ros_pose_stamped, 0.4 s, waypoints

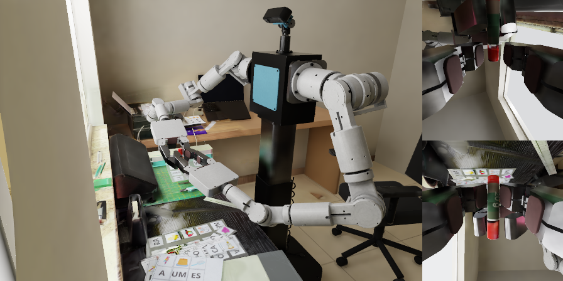R 471 -11 164, -4 90 -44, -100 -3 2, 24. L 469 -11 221, 34 -92 18, 94 35 3, 46. Camera 752 1148 711, -32 -88 -34, -94 34 0
right_pose: {position: {x: 0.4710, y: -0.0105, z: 0.1639}, orientation: {x: -0.603, y: 0.595, z: 0.388, w: 0.362}}
right_gripper: {position: 0.0239}
left_pose: {position: {x: 0.4691, y: -0.0108, z: 0.2213}, orientation: {x: 0.373, y: 0.521, z: -0.431, w: 0.635}}
left_gripper: {position: 0.0457}

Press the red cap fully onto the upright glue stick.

right_pose: {position: {x: 0.4696, y: -0.0082, z: 0.1656}, orientation: {x: -0.600, y: 0.598, z: 0.385, w: 0.366}}
right_gripper: {position: 0.0236}
left_pose: {position: {x: 0.4752, y: -0.0243, z: 0.2246}, orientation: {x: 0.376, y: 0.518, z: -0.428, w: 0.638}}
left_gripper: {position: 0.0460}
